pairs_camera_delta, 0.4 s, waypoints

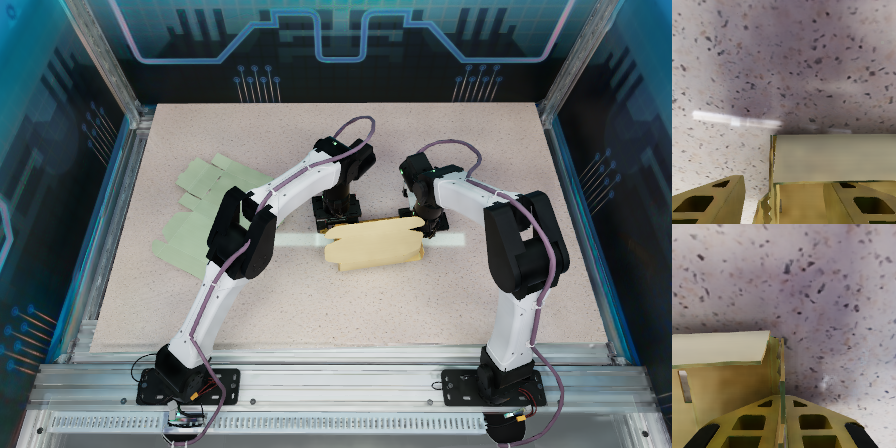R 192 25 1062, -1 42 91, 99 -13 7, 0. L 2 10 1040, 1 56 83, 99 -12 7, 41. Camera 946, 0 -50 -86

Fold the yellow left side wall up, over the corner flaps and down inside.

R: grip=-1 | L: position x=-1 y=+3 z=+2 rotation rx=-0.5 ry=-0.1 rz=+0.5 grip=+1
